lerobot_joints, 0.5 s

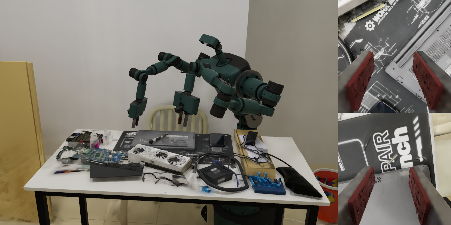R joints -123 -116 -82 33 -6 77 66, 548 -69 71, 17 -13 -98, -62 -79 0, 30. L joints -48 73 -5 -106 -99 98 -104, 381 217 165, 20 5 -98, 26 -97 0, 33. Camera 984 1674 794, -32 -88 -34, -94 34 0
{"right_j1.pos": -122.6, "right_j2.pos": -116.3, "right_j3.pos": -82.0, "right_j4.pos": 33.1, "right_j5.pos": -5.9, "right_j6.pos": 77.3, "right_j7.pos": 66.4, "right_grip.pos": 35, "left_j1.pos": -47.6, "left_j2.pos": 72.7, "left_j3.pos": -5.2, "left_j4.pos": -105.8, "left_j5.pos": -99.1, "left_j6.pos": 98.4, "left_j7.pos": -104.2, "left_grip.pos": 39}

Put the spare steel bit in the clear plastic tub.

{"right_j1.pos": -124.5, "right_j2.pos": -117.3, "right_j3.pos": -83.9, "right_j4.pos": 32.4, "right_j5.pos": -6.5, "right_j6.pos": 75.9, "right_j7.pos": 68.3, "right_grip.pos": 35, "left_j1.pos": -47.6, "left_j2.pos": 72.7, "left_j3.pos": -5.2, "left_j4.pos": -105.8, "left_j5.pos": -99.1, "left_j6.pos": 98.4, "left_j7.pos": -104.2, "left_grip.pos": 39}
